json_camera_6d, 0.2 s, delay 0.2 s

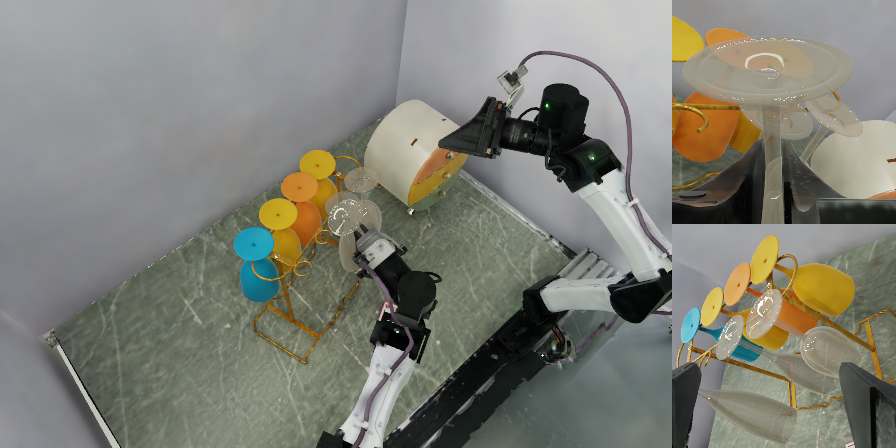R 222 -158 975, -89 -26 38, 41 -7 91, 80. L 42 10 929, -60 -73 33, 74 -66 -13, 9. Camera 1153, 0 -57 -82
{"right": {"position": [0.222, -0.158, 0.975], "rotation": [0.209, -0.963, -0.169, 0.412, -0.070, 0.908], "gripper": 0.080}, "left": {"position": [0.042, 0.010, 0.929], "rotation": [-0.315, -0.166, -0.934, 0.739, -0.660, -0.132], "gripper": 0.009}}

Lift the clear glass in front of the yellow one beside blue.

{"right": {"position": [0.225, -0.167, 0.960], "rotation": [0.246, -0.963, 0.113, 0.247, 0.175, 0.953], "gripper": 0.080}, "left": {"position": [0.051, -0.039, 0.927], "rotation": [-0.592, 0.083, -0.802, 0.522, -0.719, -0.459], "gripper": 0.000}}
